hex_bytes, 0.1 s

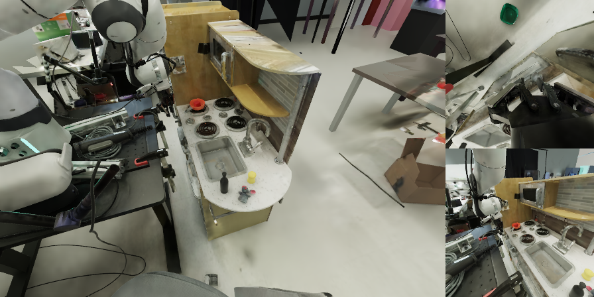R -301 643 925, 10 99 -5, 33 2 94, 39. Camera 662, 0 71 70, 100 0 0

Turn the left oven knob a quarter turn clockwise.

7EC7D584A7F58048018CE
